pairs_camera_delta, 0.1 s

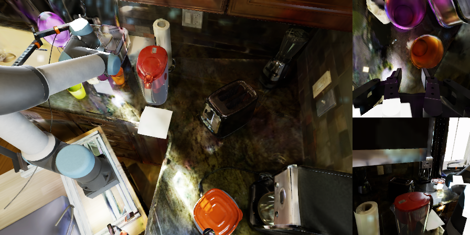R -339 -235 1059, 10 38 92, 68 -70 22, 35. Camera 962, 0 -48 -88

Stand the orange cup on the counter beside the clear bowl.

position x=-7 y=-10 z=+6 rotation rx=+0.2 ry=+0.0 rz=-0.4 grip=+1
